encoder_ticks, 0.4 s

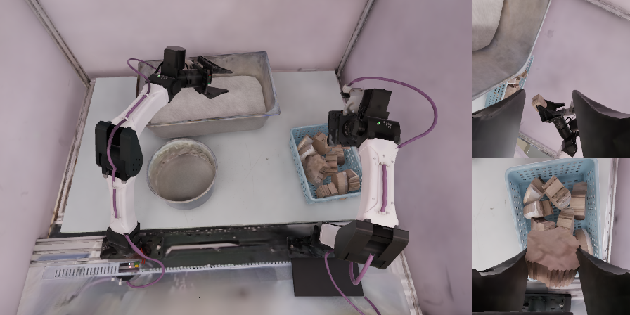R joints -13 72 75 -59 -9 -12, 284 -353 237, 59 1 -81, 3 -100 0, 58. L joints -19 124 110 -18 38 -87, 505 -1 253, 45 -80 -40, 44 -19 87, 62. Camera -158 -29 966, 46 -1 -89, -1 -100 1
1897,2862,2901,1382,1948,1909,58,1837,3455,3296,1847,2476,1064,62

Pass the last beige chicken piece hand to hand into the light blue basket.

1899,2875,2887,1401,1958,1918,47,1837,3455,3296,1847,2476,1064,61
